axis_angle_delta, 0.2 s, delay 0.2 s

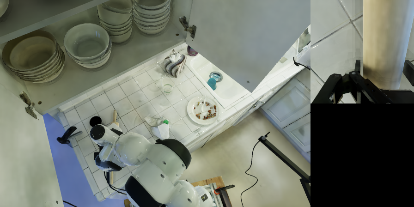R 425 272 26, 10 -2 -99, 21 98 0, 65. Camera 56 98 1201, 44 -11 -89, -24 -97 0

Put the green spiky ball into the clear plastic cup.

position: 0.2 -1.4 8.2; rotation: 0.38 0.88 -0.28 0.4; gripper: 8.3
